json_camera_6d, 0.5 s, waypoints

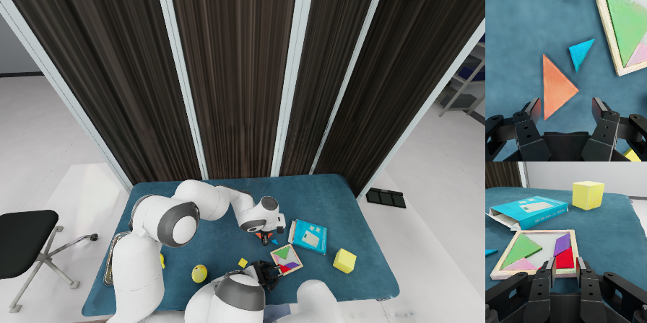R 168 521 972, 88 1 47, 34 68 -65, 26. L 106 388 1073, -1 67 74, 3 74 -67, 63. Camera 1090, -1 -69 -72
{"right": {"position": [0.168, 0.521, 0.972], "rotation": [0.323, -0.734, -0.598, 0.340, 0.679, -0.650], "gripper": 0.026}, "left": {"position": [0.106, 0.388, 1.073], "rotation": [0.999, -0.018, 0.027, 0.032, 0.741, -0.671], "gripper": 0.063}}

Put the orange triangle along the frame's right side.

{"right": {"position": [0.154, 0.540, 0.989], "rotation": [0.384, -0.735, -0.559, 0.348, 0.676, -0.650], "gripper": 0.026}, "left": {"position": [0.111, 0.388, 1.083], "rotation": [1.000, -0.017, 0.003, 0.014, 0.723, -0.690], "gripper": 0.063}}
